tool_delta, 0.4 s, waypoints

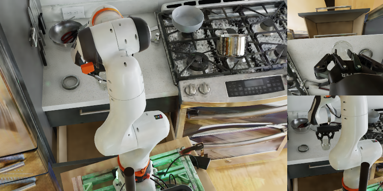R -187 1280 1123, 1 100 -1, -100 1 -8, 49. Camera 1381, 0 78 62, 100 0 0

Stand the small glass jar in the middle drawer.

R560462490499499498527
